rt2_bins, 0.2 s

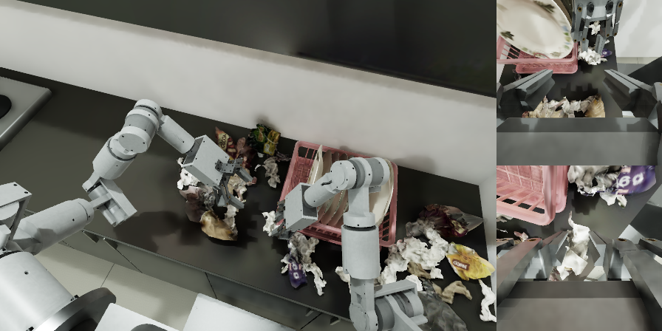R 371 27 146, -1 31 -95, -95 -30 -8, 30. L 399 134 231, 7 -61 -79, -100 -5 -4, 72. Camera 15 -10 981, 53 18 -83, 33 -94 0

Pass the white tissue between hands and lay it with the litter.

0 138 148 130 141 145 91 255 128 128 128 128 128 128 0
